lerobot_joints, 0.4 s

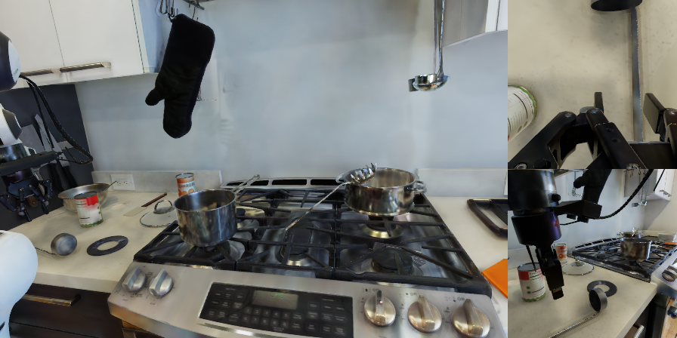R joints 39 12 30 -111 -17 115 -16, 259 512 109, 10 -15 -98, -99 -3 -10, 44. Camera -10 -569 426, 76 60 -25, 60 -79 -9
{"j1.pos": 38.9, "j2.pos": 11.6, "j3.pos": 29.6, "j4.pos": -110.6, "j5.pos": -17.4, "j6.pos": 115.3, "j7.pos": -15.5, "grip.pos": 50}

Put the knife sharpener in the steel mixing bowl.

{"j1.pos": 33.8, "j2.pos": -1.3, "j3.pos": 26.7, "j4.pos": -119.3, "j5.pos": -8.4, "j6.pos": 116.4, "j7.pos": -19.3, "grip.pos": 50}
